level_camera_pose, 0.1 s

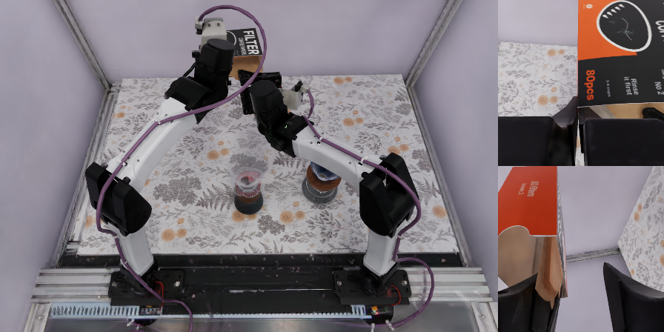R -23 654 648, -14 21 97, 4 98 -21, 55. L -107 615 657, -14 32 94, 99 5 13, 2. Camera 953, -1 86 51, 100 2 0
R494664412486521597504598479055 L473654414486532594599505513002

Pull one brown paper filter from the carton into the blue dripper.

R494662412485519597503598481054 L473655414487535593599507511000
